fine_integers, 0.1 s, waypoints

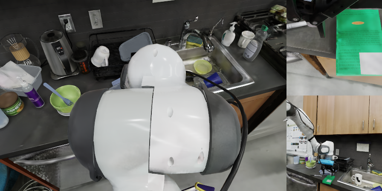R 449 -210 179, 2 4 -100, 12 -99 -3, 89. Camera 0 19 927, 57 -21 -79, -34 -94 1
44857,-20952,17899,-31012,-1821,-343,8900

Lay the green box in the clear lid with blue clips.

45966,-22340,18026,-31382,-1660,-105,8900
